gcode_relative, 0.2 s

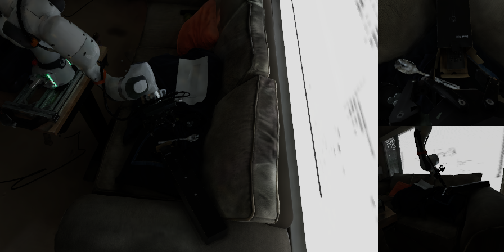R 629 -194 182, 41 -44 -80, -76 -65 -3, 85. Camera 905 -796 1269, -14 53 -84, 97 26 0

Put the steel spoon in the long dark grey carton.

G91 G1 X5.7 Y6.7 Z5.1 A3.8 B-1.9 C-7.2 S84.1
